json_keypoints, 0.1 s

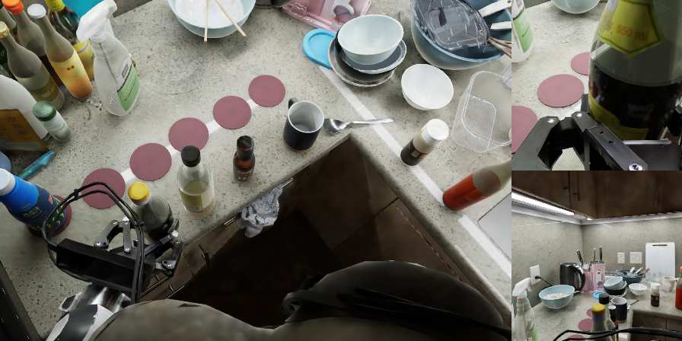R 360 319 126, 87 -30 -39, -32 -95 2, 68. Camera 156 201 853, 37 -8 -92, -4 -100 7
{"arm": {"points": [255.1, 355.1, 172.1, 373.7, 360.4, 124.9, 345.5, 277.1, 126.6]}}

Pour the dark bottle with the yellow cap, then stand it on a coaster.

{"arm": {"points": [253.5, 354.5, 185.2, 366.6, 342.9, 140.0, 351.8, 297.5, 140.0]}}
